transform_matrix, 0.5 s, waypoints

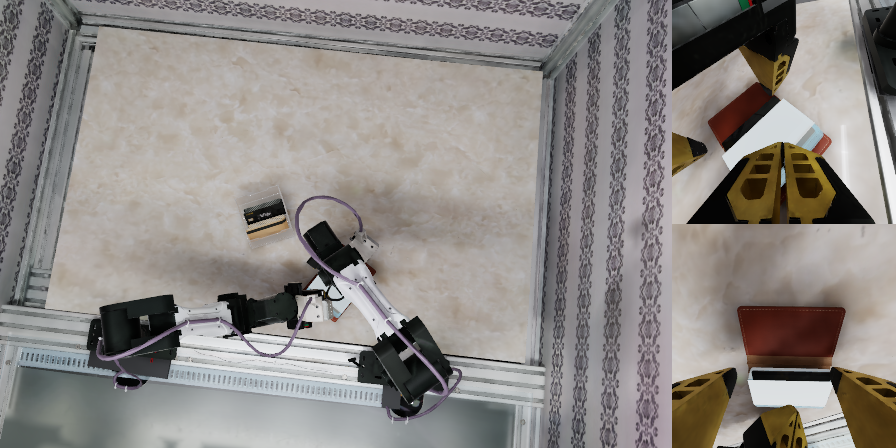R 195 -143 36, 4 0 -100, -52 -85 -2, 92. L 134 -113 30, 28 -76 -58, -96 -22 -17, 0. Camera 55 -150 1451, 18 2 -98, 11 -99 0
right matrix: 0.852 -0.522 0.037 0.195 -0.522 -0.853 0.000 -0.143 0.032 -0.020 -0.999 0.036; gripper: 0.092
left matrix: 0.002 -0.960 0.278 0.134 -0.608 -0.222 -0.762 -0.113 0.794 -0.167 -0.584 0.030; gripper: 0.000

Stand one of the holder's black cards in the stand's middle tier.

right matrix: 0.852 -0.524 0.012 0.189 -0.523 -0.852 -0.025 -0.147 0.023 0.015 -1.000 0.027; gripper: 0.093
left matrix: 0.016 -0.963 0.268 0.131 -0.643 -0.215 -0.735 -0.105 0.765 -0.161 -0.623 0.027
